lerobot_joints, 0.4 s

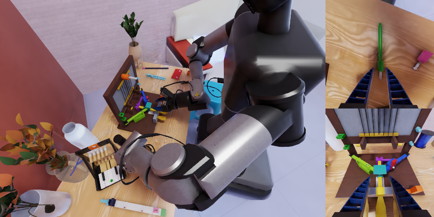R joints -50 -19 92 -104 19 99 16, 376 -10 116, 87 -2 -50, -3 -100 0, 50. L joints -66 63 -94 -77 102 56 -132, 321 307 30, -21 -8 -97, -34 94 -1, 31. Camera 220 458 796, 13 -55 -83, -97 -22 -1
{"right_j1.pos": -50.3, "right_j2.pos": -19.5, "right_j3.pos": 92.3, "right_j4.pos": -104.4, "right_j5.pos": 18.8, "right_j6.pos": 98.5, "right_j7.pos": 15.7, "right_grip.pos": 49, "left_j1.pos": -65.5, "left_j2.pos": 63.3, "left_j3.pos": -94.0, "left_j4.pos": -76.8, "left_j5.pos": 102.5, "left_j6.pos": 55.7, "left_j7.pos": -131.6, "left_grip.pos": 30}

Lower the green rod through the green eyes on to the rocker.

{"right_j1.pos": -50.3, "right_j2.pos": -19.5, "right_j3.pos": 92.3, "right_j4.pos": -104.4, "right_j5.pos": 18.8, "right_j6.pos": 98.5, "right_j7.pos": 15.7, "right_grip.pos": 48, "left_j1.pos": -64.2, "left_j2.pos": 61.8, "left_j3.pos": -94.3, "left_j4.pos": -75.1, "left_j5.pos": 102.2, "left_j6.pos": 54.6, "left_j7.pos": -131.1, "left_grip.pos": 27}
